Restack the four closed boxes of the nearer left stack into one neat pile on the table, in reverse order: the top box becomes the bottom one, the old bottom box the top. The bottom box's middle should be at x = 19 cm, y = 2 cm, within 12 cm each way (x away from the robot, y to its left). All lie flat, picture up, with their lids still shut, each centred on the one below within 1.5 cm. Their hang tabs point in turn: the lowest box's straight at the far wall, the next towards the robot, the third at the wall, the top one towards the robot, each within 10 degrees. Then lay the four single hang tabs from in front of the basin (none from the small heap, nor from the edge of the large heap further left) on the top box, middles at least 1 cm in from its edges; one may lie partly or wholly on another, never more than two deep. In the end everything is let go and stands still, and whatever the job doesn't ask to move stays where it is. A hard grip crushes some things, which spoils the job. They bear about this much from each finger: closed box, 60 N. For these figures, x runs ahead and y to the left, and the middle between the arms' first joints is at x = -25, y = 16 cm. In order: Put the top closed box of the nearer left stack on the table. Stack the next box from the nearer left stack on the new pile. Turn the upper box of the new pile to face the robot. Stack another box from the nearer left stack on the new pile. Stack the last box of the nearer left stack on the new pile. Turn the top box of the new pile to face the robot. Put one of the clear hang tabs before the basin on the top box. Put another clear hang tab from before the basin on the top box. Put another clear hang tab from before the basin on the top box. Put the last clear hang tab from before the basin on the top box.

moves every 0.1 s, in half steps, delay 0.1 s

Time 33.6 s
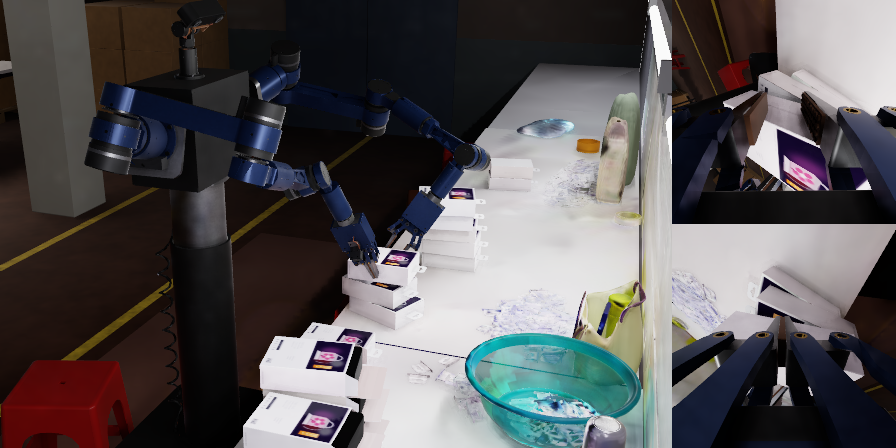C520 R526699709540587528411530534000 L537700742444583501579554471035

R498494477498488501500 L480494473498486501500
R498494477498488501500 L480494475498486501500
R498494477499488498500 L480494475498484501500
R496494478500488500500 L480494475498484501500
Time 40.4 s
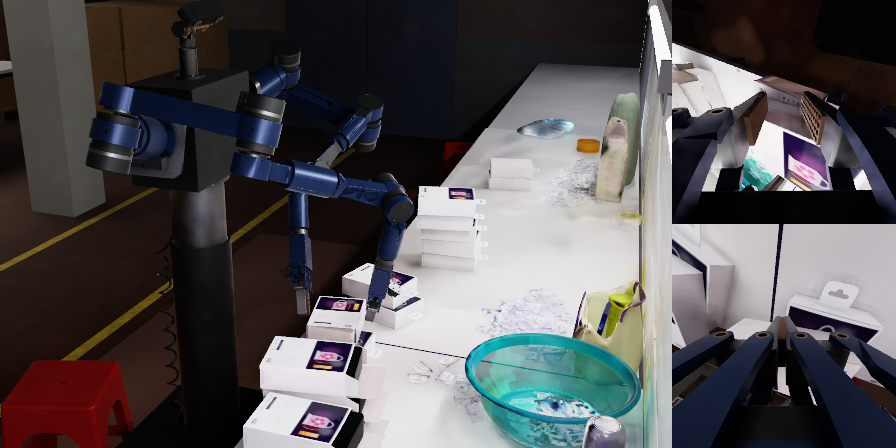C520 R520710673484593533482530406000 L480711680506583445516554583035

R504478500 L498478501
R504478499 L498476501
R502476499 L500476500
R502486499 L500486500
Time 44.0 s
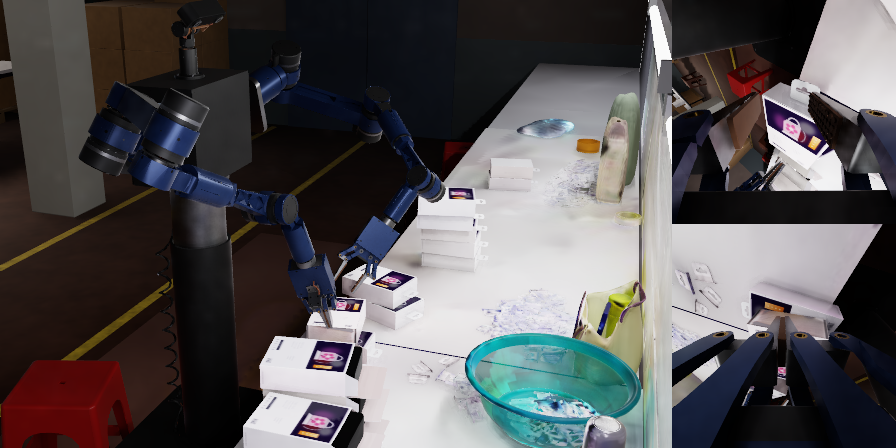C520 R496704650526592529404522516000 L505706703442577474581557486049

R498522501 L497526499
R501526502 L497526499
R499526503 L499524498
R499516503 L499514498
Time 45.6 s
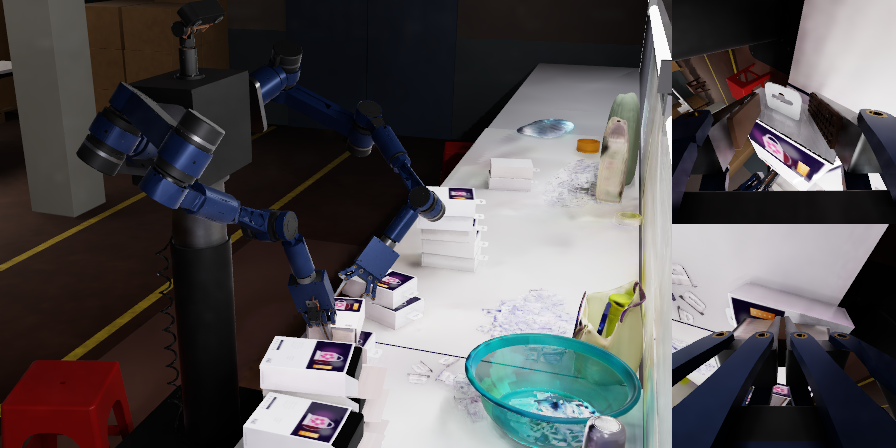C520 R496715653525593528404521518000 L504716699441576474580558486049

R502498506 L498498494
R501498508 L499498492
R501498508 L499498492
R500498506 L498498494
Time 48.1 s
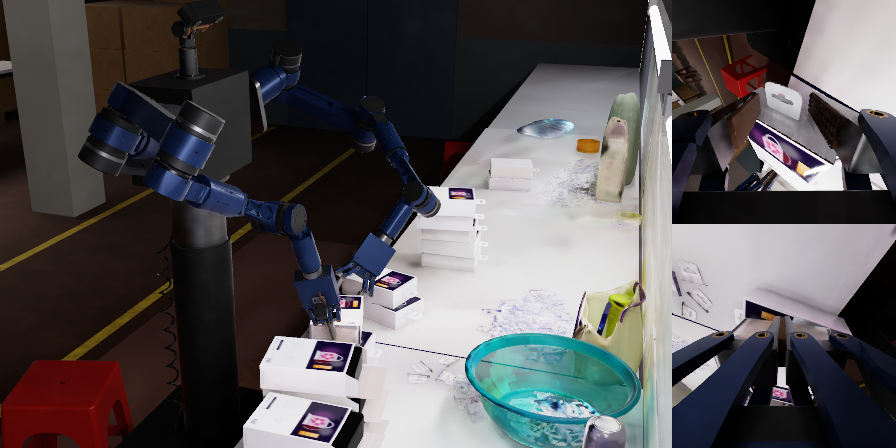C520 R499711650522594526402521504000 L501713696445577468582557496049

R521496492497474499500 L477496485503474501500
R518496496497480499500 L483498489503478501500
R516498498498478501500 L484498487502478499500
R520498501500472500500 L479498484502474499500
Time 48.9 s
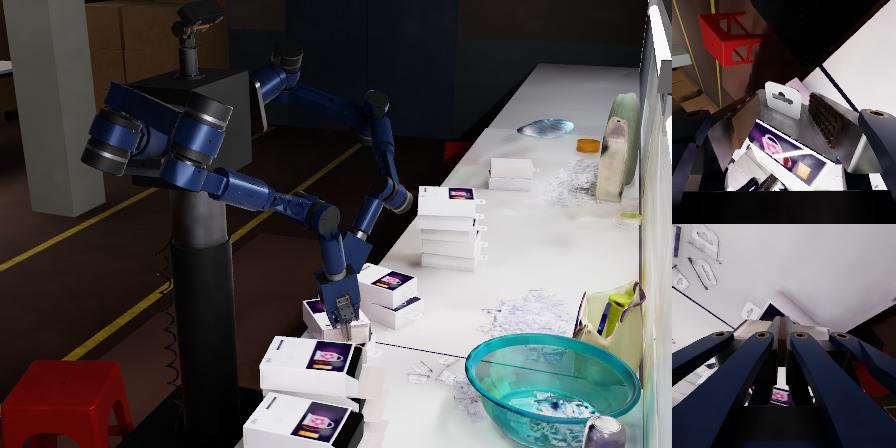C520 R508711647512595529408522466000 L491712690459578452576558529049

R514500508501480502500 L484498487500482500500
R516500509500472500500 L482498481501474497500
R514500510500480500500 L484500487499482498500
R512500510500478500500 L484498487500482500500
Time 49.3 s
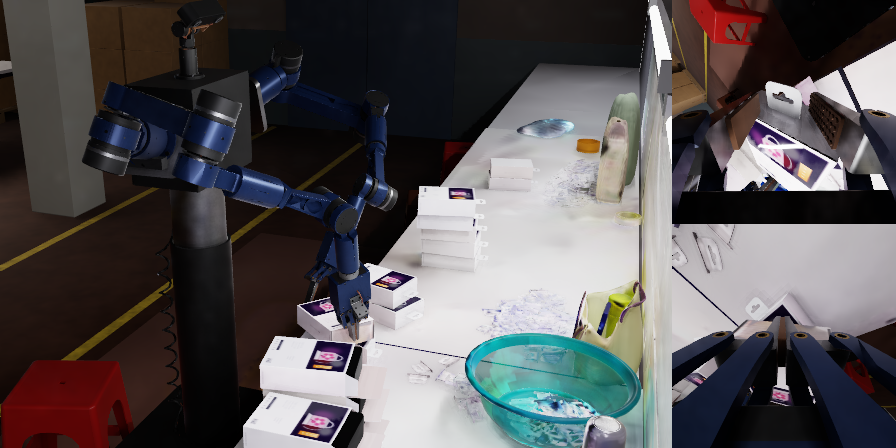C520 R511710648507595530415522452000 L487712687466578448570558541050

R515500512502470499500 L484500480502474499500
R513500512503480501500 L486498484500482500500
R511502513501480502500 L486498484500482500500
R514502514500472500500 L486500480500474500500
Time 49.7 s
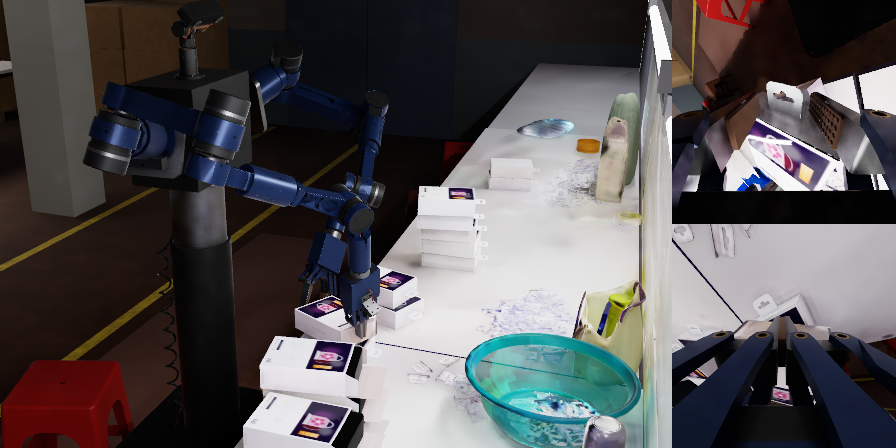C520 R515710650502595532426523436000 L484713684475579444561558554050

R511500513500480500500 L487498483499482498500
R510500515501480502500 L489500483500482500500
R511502517501470502500 L487500477501474502500
R508502516501480502500 L489500483500482500500
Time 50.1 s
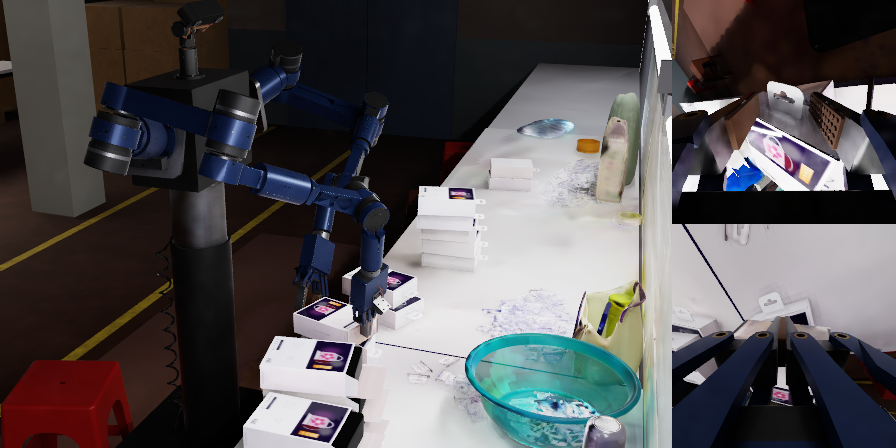C520 R518710652495595531440522423000 L481713680485579441550558565050

R507502519501480502500 L490500480500482500500
R510504520500470500500 L490502478503472501500
R507504519500480500500 L489500483500482500500
R505504519501478502500 L491502482500482500500
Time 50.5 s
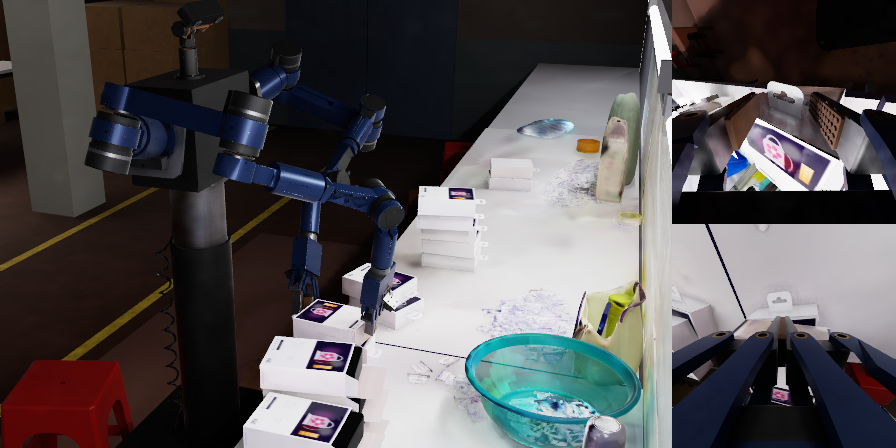C520 R520711655490595530453522414000 L479713676493579440538558572050

R508506521501468504500 L494506477501472502500
R505504519501480502500 L493502481501482502500
R500506513 L497504492
R499508503 L504508499
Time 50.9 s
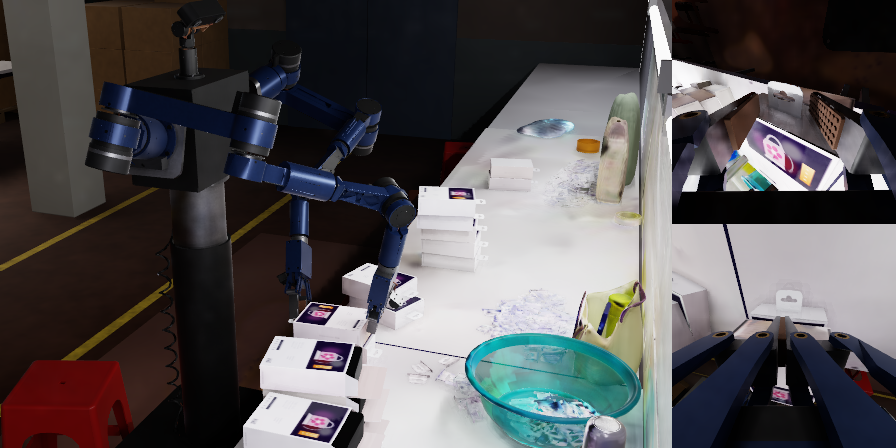C520 R521712658485595528466522408000 L478714673500580440528558577050

R499508503 L503508501
R499506503 L500506500
R504506500 L496504501
R509504497 L491502503
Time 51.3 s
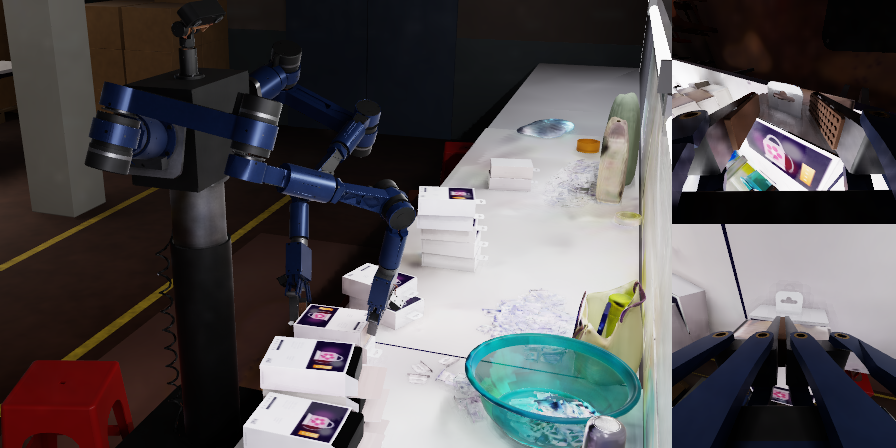C520 R521713658485595528466522408000 L478715673501580440528557577050

R512502498 L489502504
R512502498 L487502505
R512492498 L487492505
R513482495 L485480506
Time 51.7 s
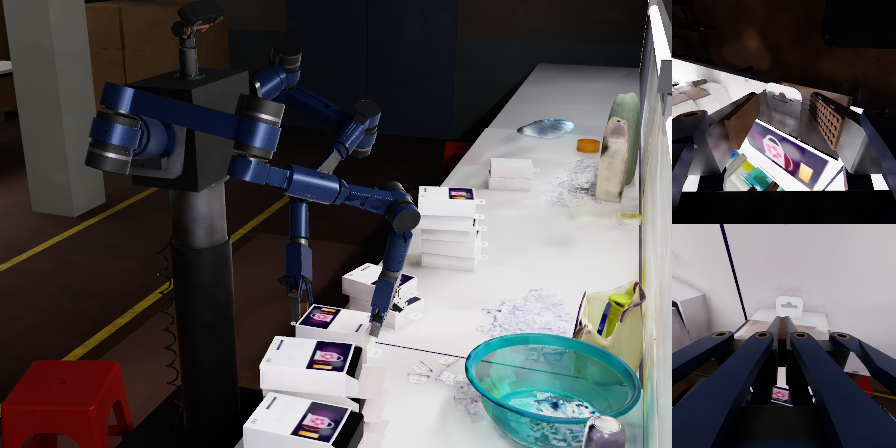C520 R523713658484595528466521409000 L478715674502580440528557577050

R511476496 L488474502
R508474499 L494474500
R504472500 L498474501
R504472499 L498472501
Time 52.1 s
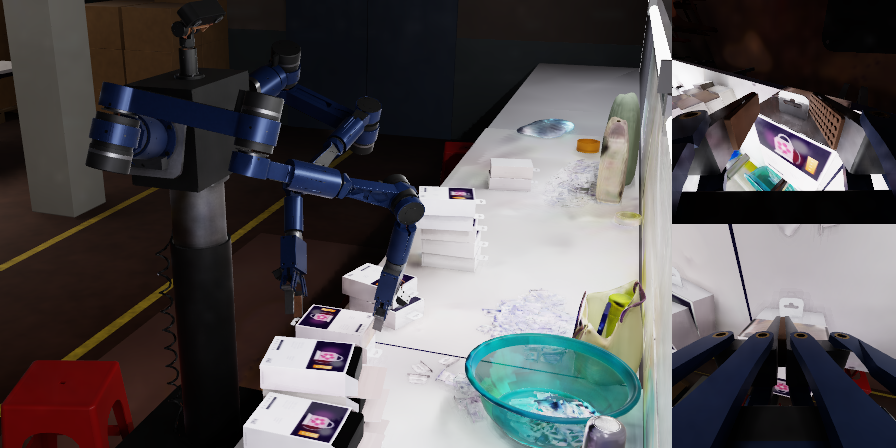C520 R524708657484595528466522408000 L475710674502580440529557577050

R502472499501508502500 L503474503499508496500
R501474504501516504500 L506476504500514494500
R500474506504522505500 L512480510501520491500
R499474509504526505500 L516482513501524491500
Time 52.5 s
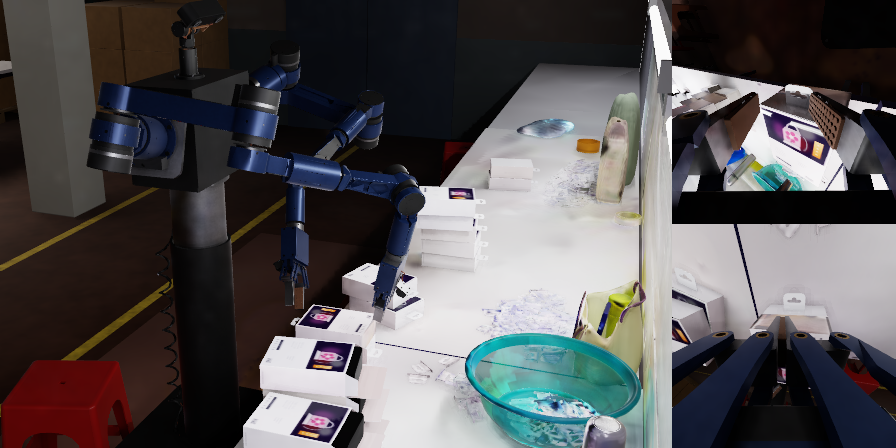C520 R524702658483594531456521413000 L476705676499580440539556573050

R501474508502528506500 L521484516501524491500
R499474509502528506500 L519486516502526489500
R499476509502528506500 L519486516502528489500
R499476509503528508500 L519486516500528489500
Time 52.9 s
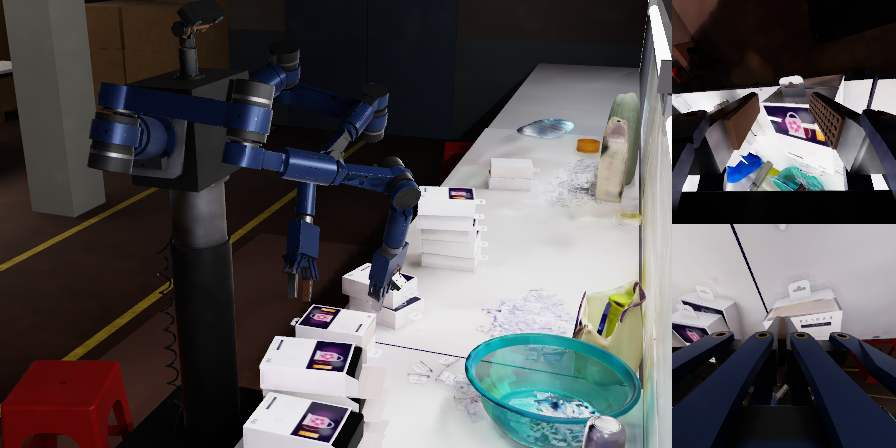C520 R523697660487592536437520425000 L479702679493581442558551564050

R499474509505530507500 L519486516500526489500
R501474508504532505500 L517486517502528489500
R500474506502532506500 L519486516502530489500
R499474509503530508500 L521486516502528489500
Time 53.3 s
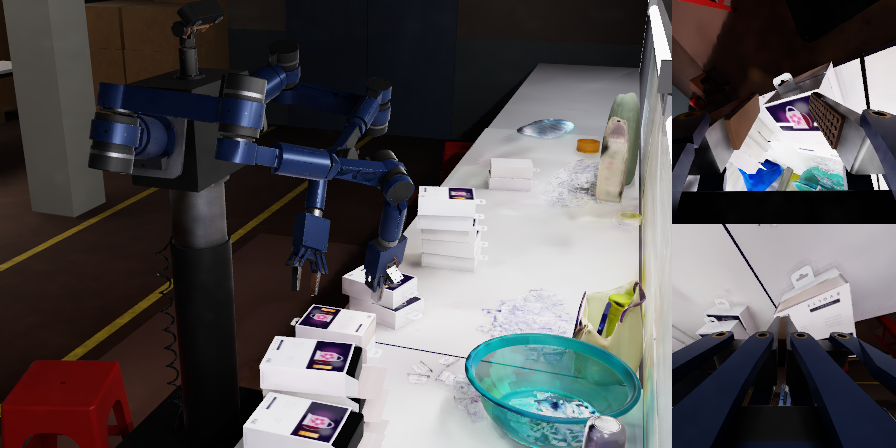C520 R523692663491591541420518443000 L481699683486583445576544548050

R499476509503532508500 L519486516502528489500
R500476511503532508500 L519484516501530487500
R499474509503532508500 L519486516501530487500
R499474509505532507500 L518486515500530489500
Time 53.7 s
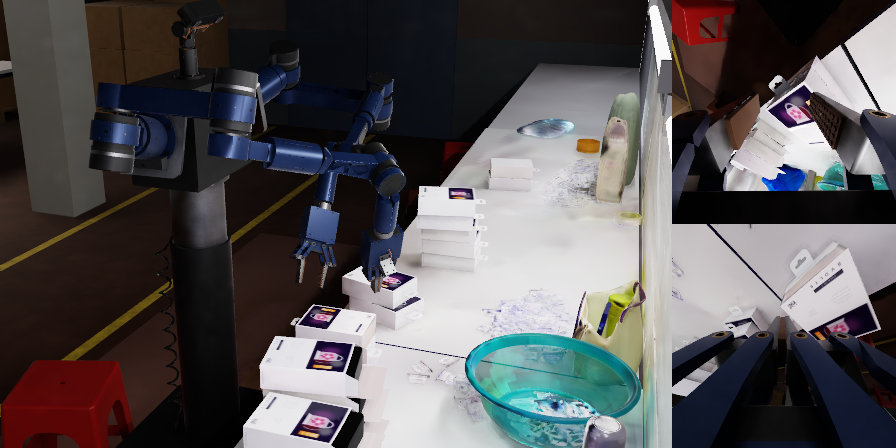C520 R523687665496589545407514465000 L485696687482585450589536529050

R499474509504532505500 L518486515500530489500
R499476509503534508500 L519486516502530489500
R501476508503532508500 L516484515502530489500
R501474508502530506500 L516484515501530487500
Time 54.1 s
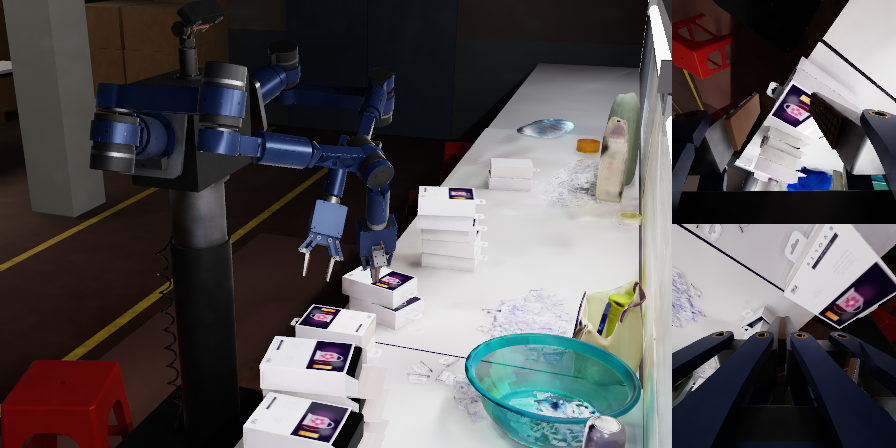C520 R523682668503588547401509490000 L488693690478587455596527506050

R499474509502530506500 L516484515501530487500
R499474509503532508500 L516482513502528489500
R499474509503532508500 L515480512500528489500
R499476509502530506500 L515478512500528489500
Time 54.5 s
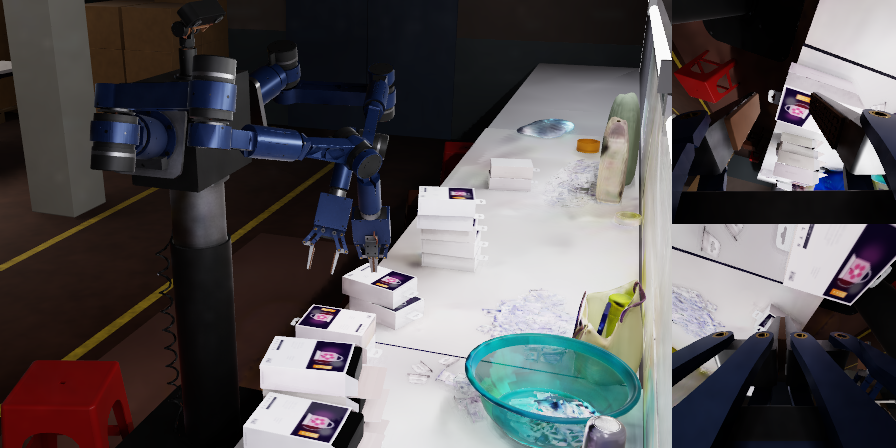C520 R522676670510588547401503515000 L491689694477589461597518484050

R499476509504528505500 L515480512502528489500
R501474508504528505500 L514480510502528489500
R499474509502528506500 L512480510500526489500
R499474509502526506500 L513478512500526489500
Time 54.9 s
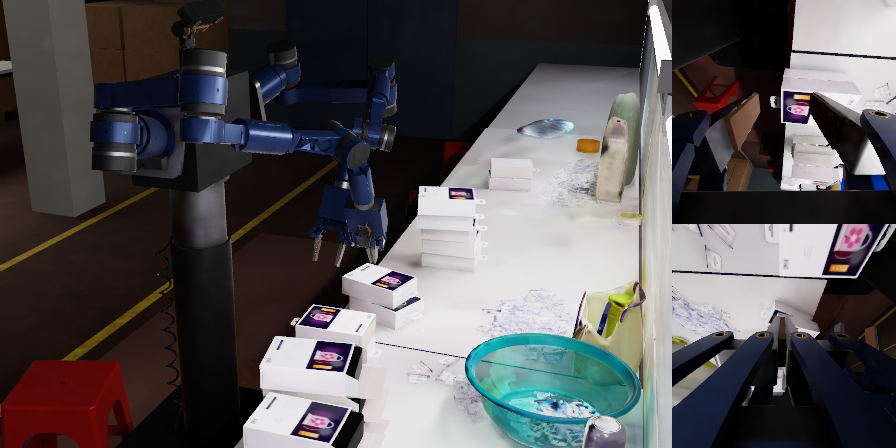C520 R522671672516587546407498537000 L494685696477592467593510464050

R500474511502524506500 L513478512500526489500
R500476511501524504500 L515480512500524489500
R500486506501514502500 L509488507500512496500
R500496500 L502496499
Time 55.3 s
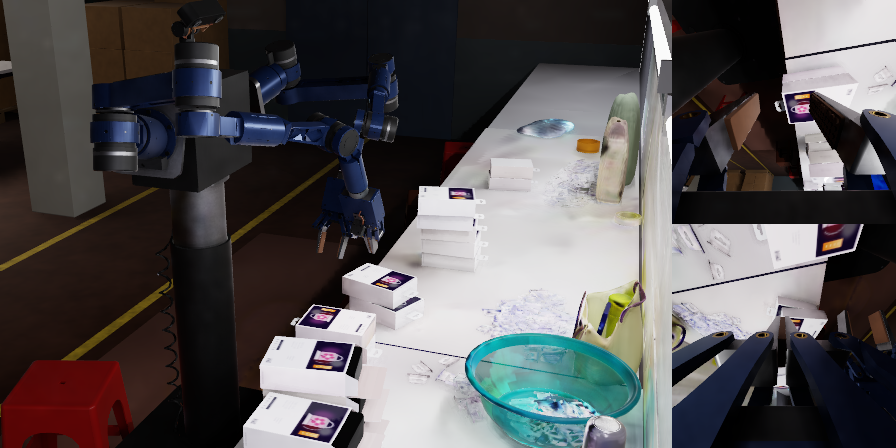C520 R522667674521587545414494551000 L496681699478593471586505450050

hold
hold
hold
L508502505
L532512516499502498500
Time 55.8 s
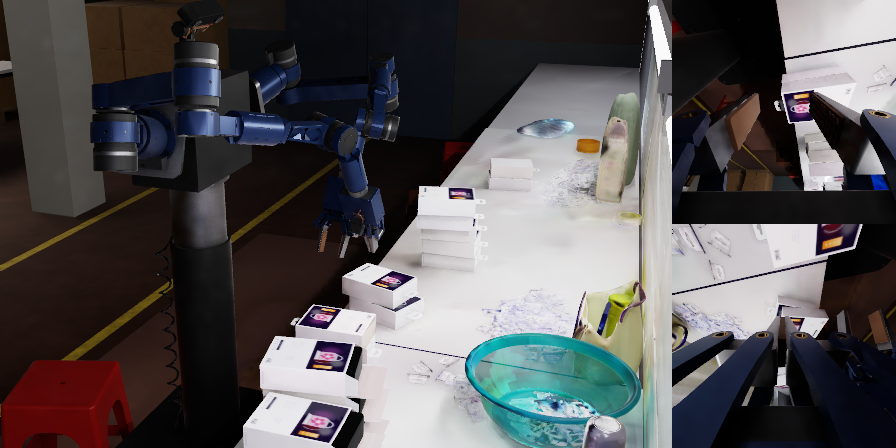C520 R522667674521587545414494551000 L497681699478593471586505450050

L559524532499504498500
L583538552499506498500
L601548571499504498500
L608556590499504498500
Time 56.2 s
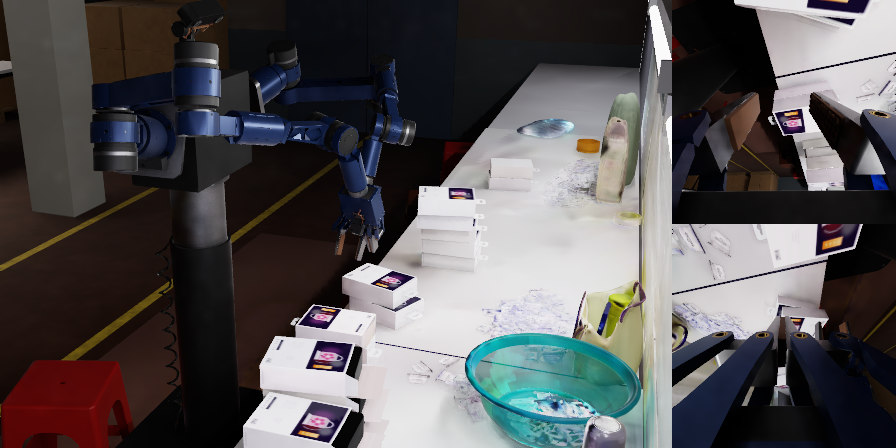C520 R522667674521587545414494551000 L513688709478593471584503445050

L607560605501506497500
L601562616501506497500
L589558619503504497500
L573550610503502497500
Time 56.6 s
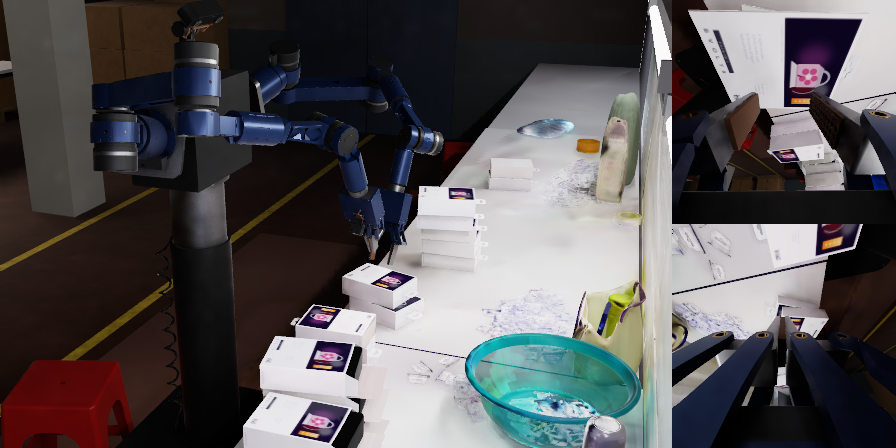C520 R522667674521587545414494551000 L534701732479594473580501440050

L552538588503504497500
L529522555
L512508521
L504502505
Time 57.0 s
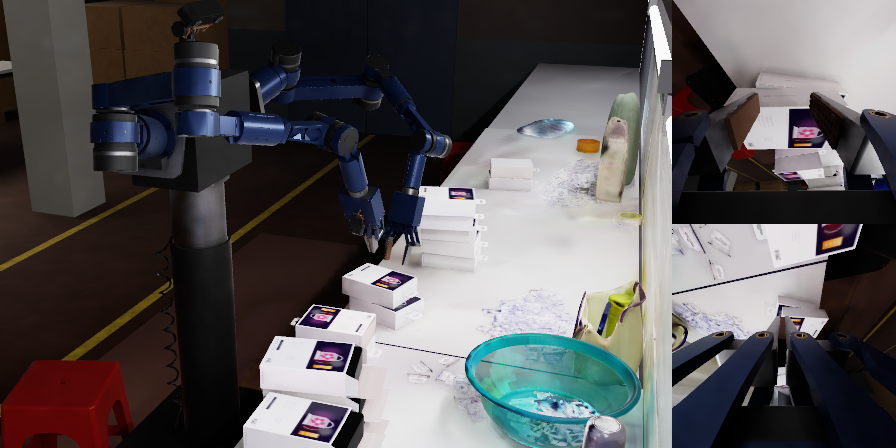C520 R522667674521587545414494551000 L541706744480594474579500439050

hold
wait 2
R502510506
R505536519496504501500
R506570538494506502500
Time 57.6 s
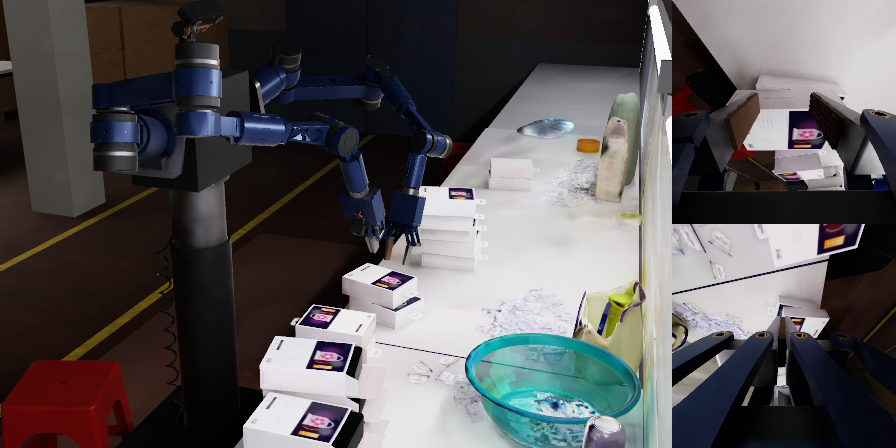C520 R523669675521588543415495553000 L541706744480594474579500439050

R501596561494506502500
R493608584497508503500
R479606606501508504500
R468596614503506503500
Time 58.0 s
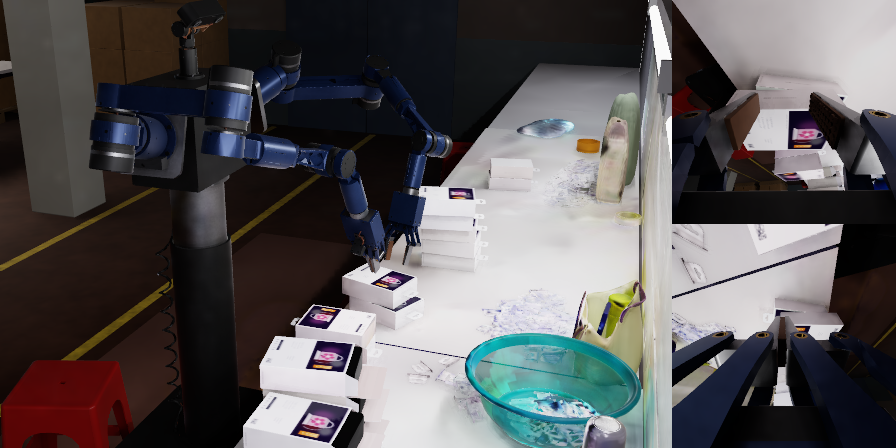C520 R523690691523589540419495559000 L541706744480594474579500439050

R461580613507502502500
R463558595507500502500
R473532559
R488512526
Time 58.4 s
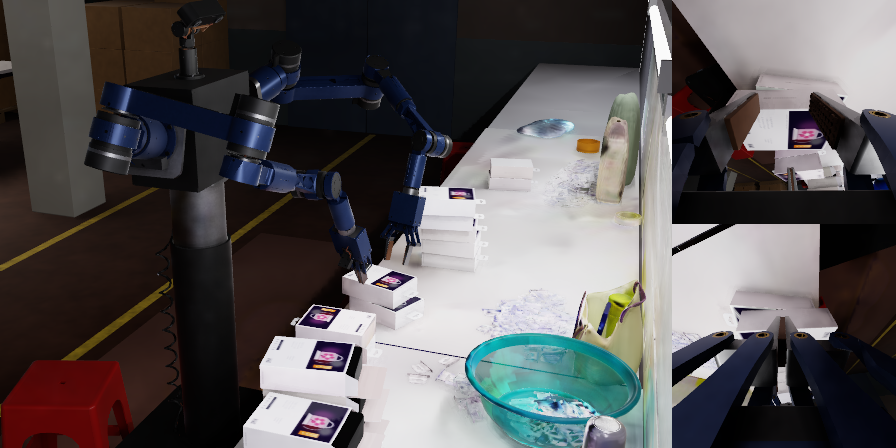C520 R517703710523588543420492560000 L541706744480594474579500439050

R498502505
hold
hold
hold
R500510500 L500510500500500500520
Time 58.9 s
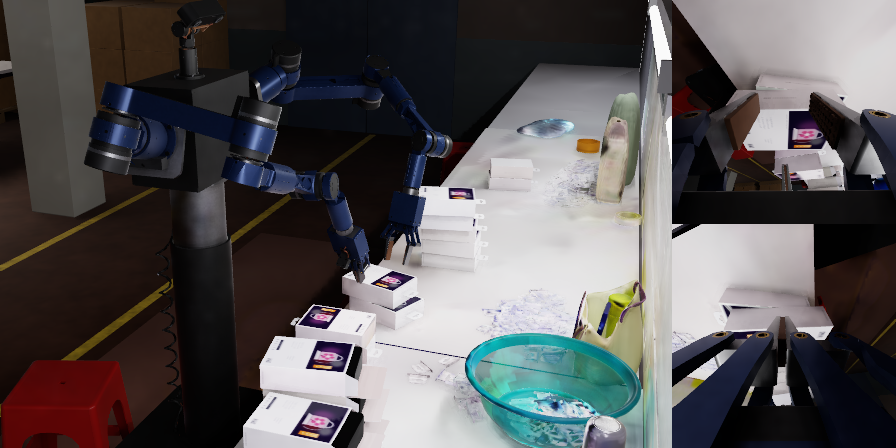C520 R517703711523588543420492560000 L541706744480594474579500439050

R501520502 L500520500500500500520
R501526502 L497524499500500500515
R501526502 L497524499
R501524502 L499524498
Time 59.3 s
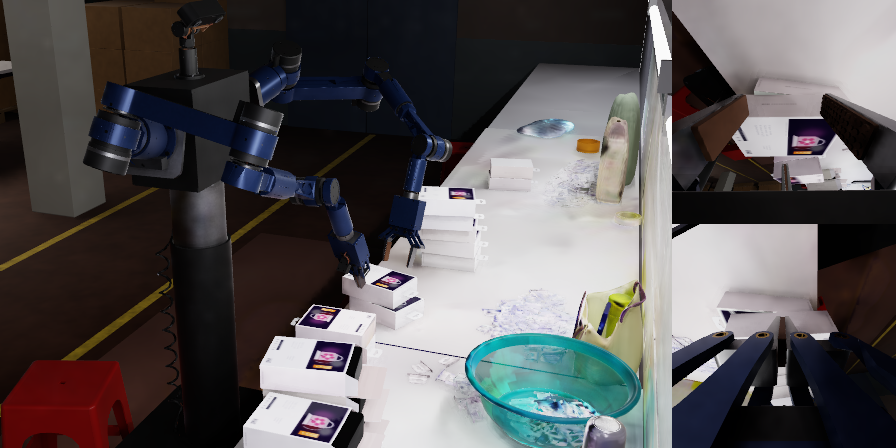C520 R517708711523588543420492560000 L542710744480594474580500440069

R499524503 L499524498
R499514503 L497514499
R501514502 L497514499
R503518503 L499518496
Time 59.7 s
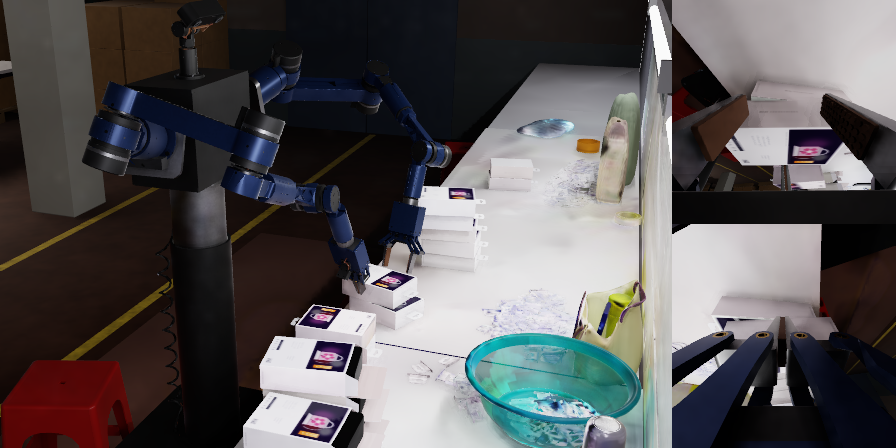C520 R517711711523588543420492560000 L542714744480594474580500440069

R501514504 L497514497
R502510506 L494512496
R505510509 L495512493
R505512509 L493510492
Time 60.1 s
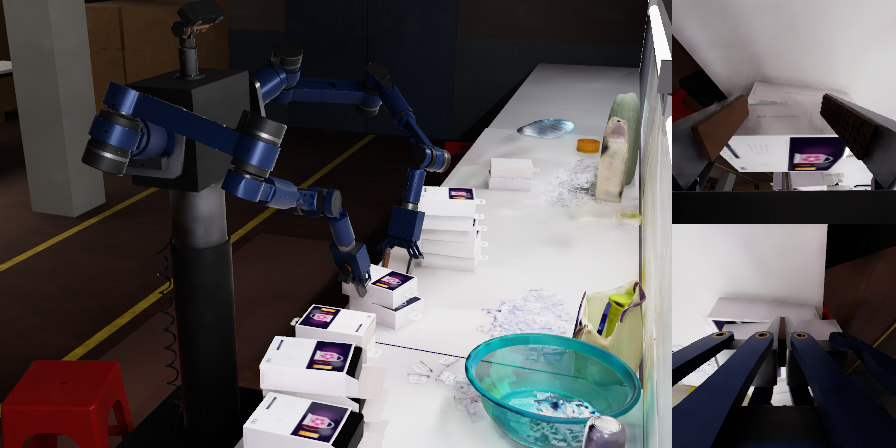C520 R518714712523588542420492560000 L541717743480594474579500439069

R502506506 L496506495
R502502506 L496502495
R505500509 L495500493
R505498509 L493500492
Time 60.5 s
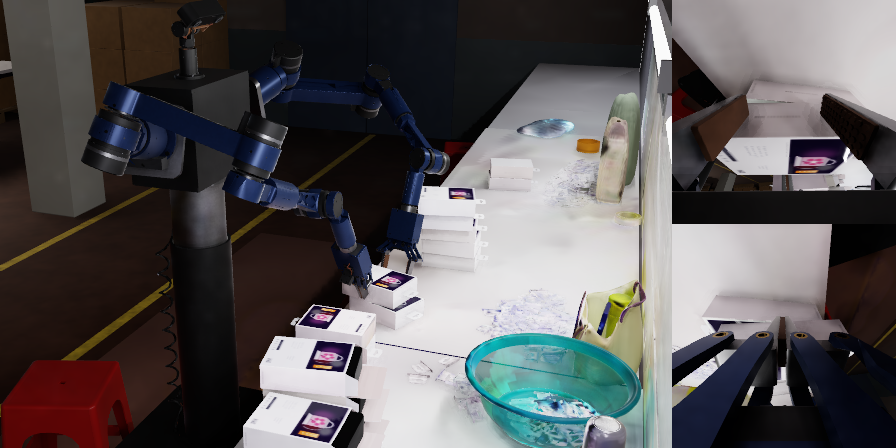C520 R519715713523588542420492560000 L540718742480594474580500439069

R505498509 L493498492
R504498505 L495498493
R504498505 L496498495
R504496505 L496498495
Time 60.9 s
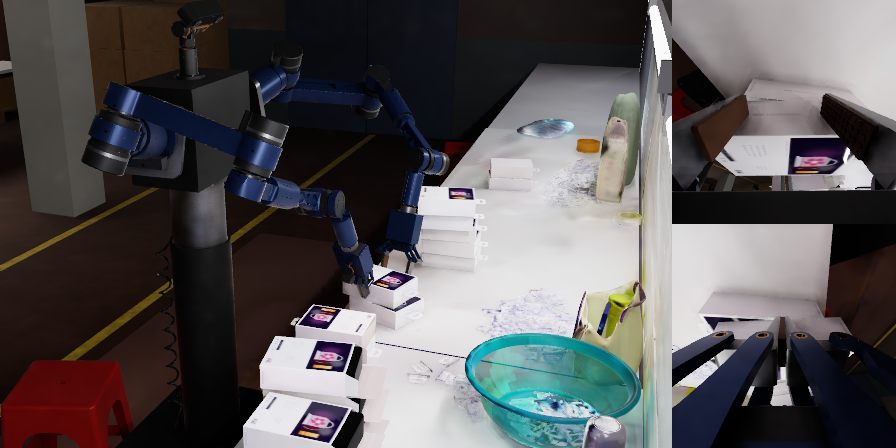C520 R520715714522588542421491560000 L540718742480595475580500440069

R502496506 L495498493
R502498506 L495498493
R502494506 L496496495
R501490504 L496492495
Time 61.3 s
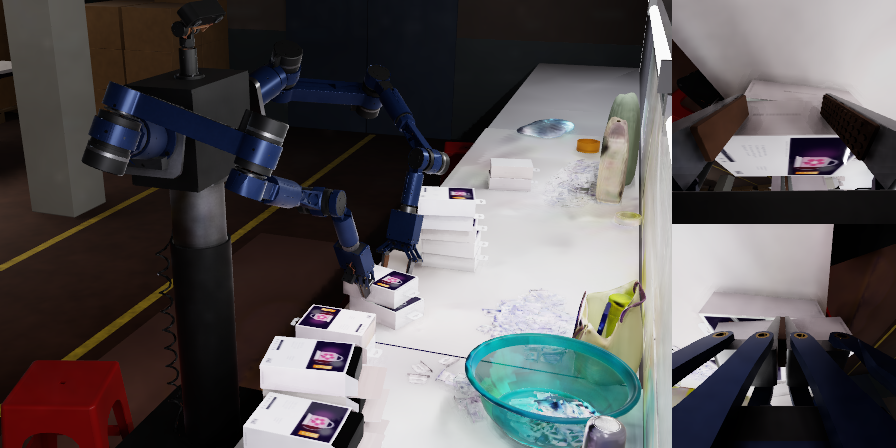C520 R520715714522588542421491560000 L540718742481595475580500440069

R501486504 L497486497
R501482504 L497482497
R501486504 L496488495
R501494502 L496494495
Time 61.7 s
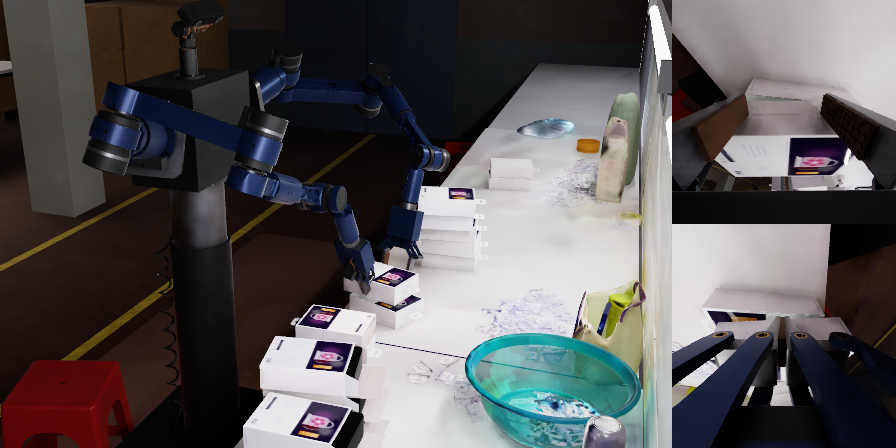C520 R520712714522588542421492560000 L541715742481595475580500439069

L497498497
L494500496
L494498496
L497498497
L497500497
L496498495
L496498495
L495500498
L497500497
L496498495
L496498495
R497494492500498500500 L489496487500496500500
R493490481497496503500 L483492478498494501500
R492490479495496504500 L482490475
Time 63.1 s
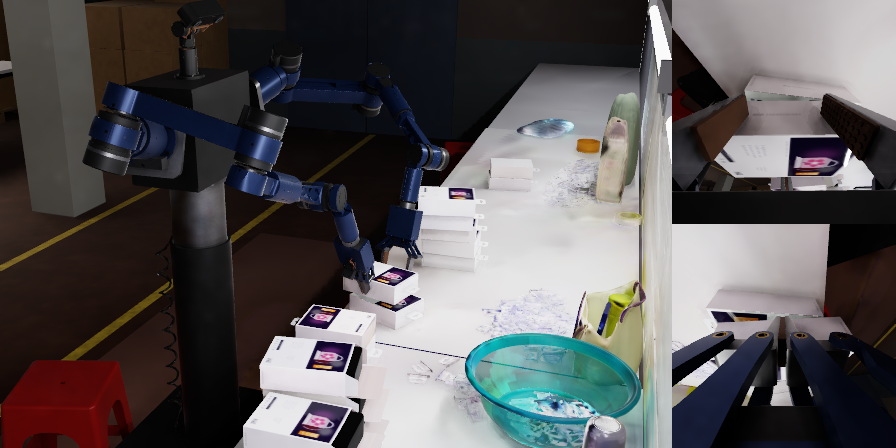C520 R519711712520589541420491559000 L539715740482595474581500441069

R493488481495494504500 L483490477501494502500
R492488479495494504500 L482488475501492502500
R495488481494494502500 L482488475498494501500
R492488479494494502500 L483488477498494501500
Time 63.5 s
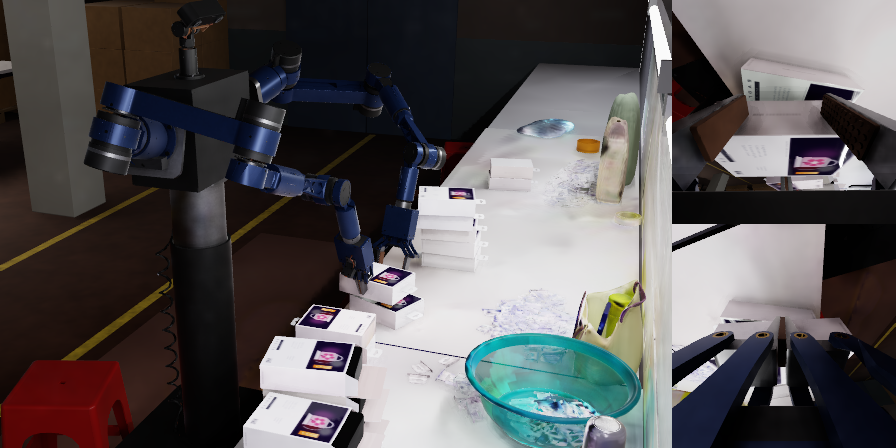C520 R518709707516591538418491556000 L536713736482595474583500444069

R492486479495494504500 L482488475500494500500
R495486481497494503500 L483490477500494500500
R495486481496496501500 L482488475499494503500
R492488479496496501500 L482488475
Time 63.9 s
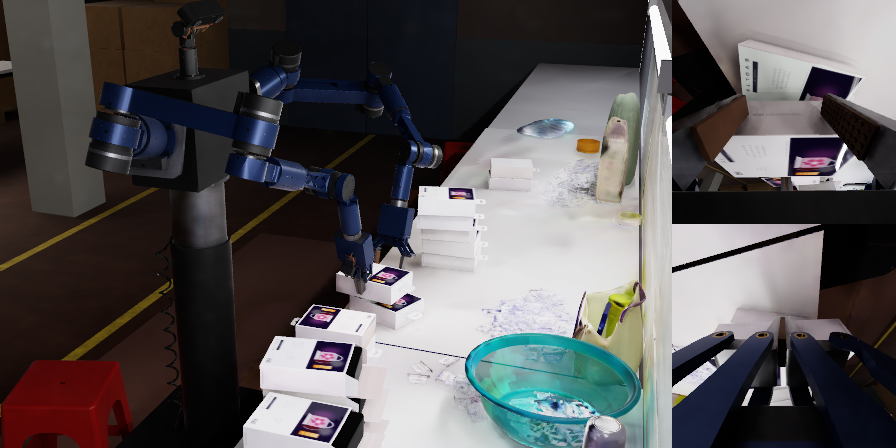C520 R516707702513593535416492553000 L534710731483595473585500447070

R493488481496494501500 L482488475500496500500
R492488479498494501500 L482488475500494500500
R492488479499496503500 L483488472498494501500
R492490479497496503500 L483490472
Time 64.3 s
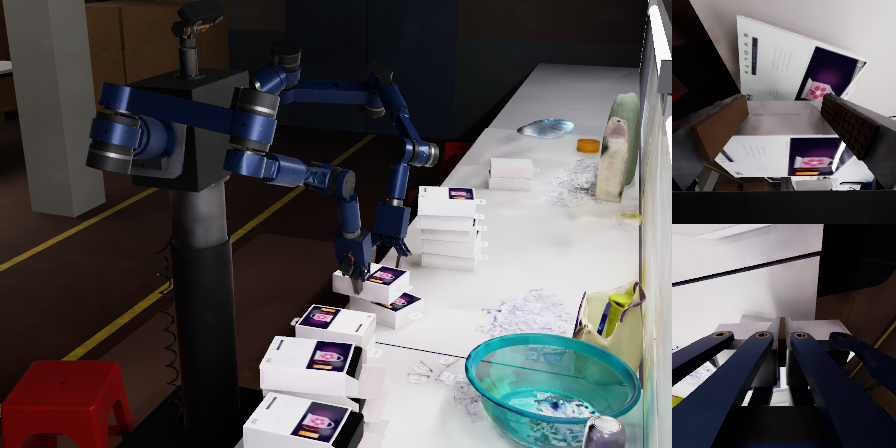C520 R514705697510594533414491550000 L531708727484595472587500450070

R492490479498496501500 L484490474500494500500
R492488479498494501500 L481490473500494500500
R492490479 L481490473
R493490481500496500500 L484490474499496503500
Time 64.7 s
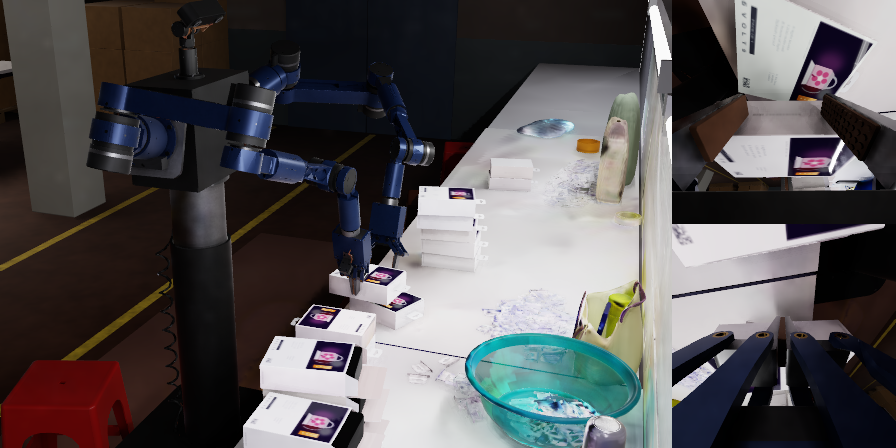C520 R512703692507595531412491547000 L528707723485595472588500453070

R492490477498496501500 L483490470499494503500
R492492479 L483492472
R492492479500496500500 L483492472500496500500
R492492477 L483492470
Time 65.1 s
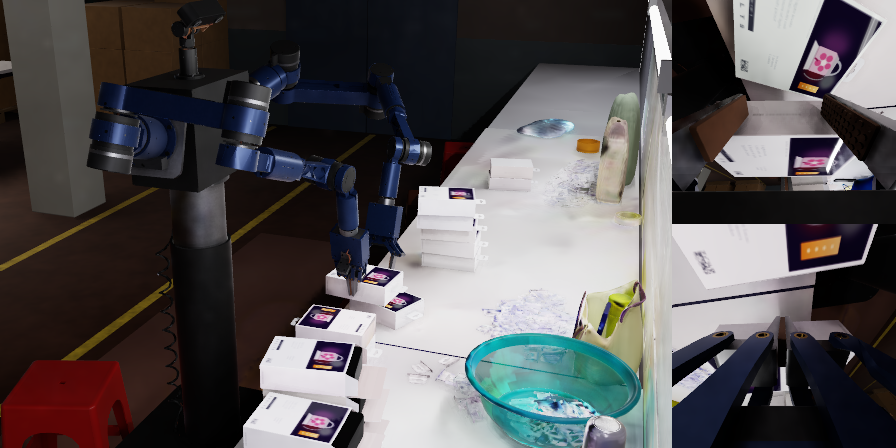C520 R510701687506595530411491545000 L525705718486595472589500455070

R492492479500496500500 L483492470500496500500
R490494480 L483492470
R490494478500498500500 L483492470498496501500
R490494478500496500500 L483494470
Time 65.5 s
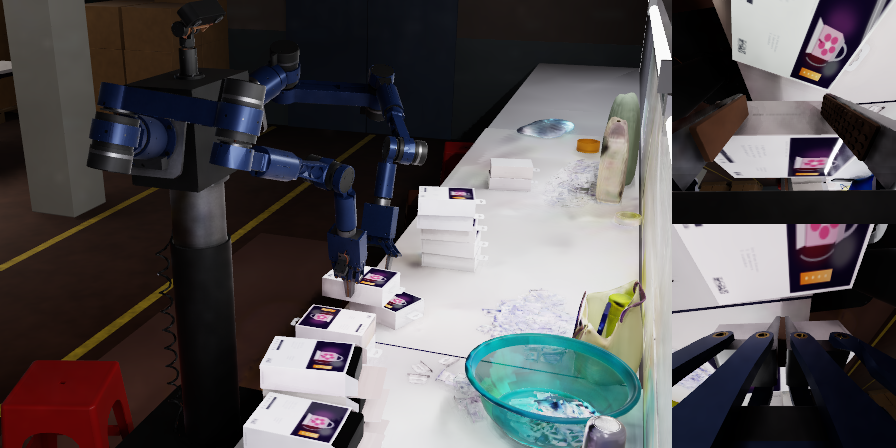C520 R508700682505595530410491543000 L523704713486595471590500457070

R492494479 L483494470500496500500
R492496477 L483494470
R490496478500498500500 L483494470498496501500
R490496478 L483496470
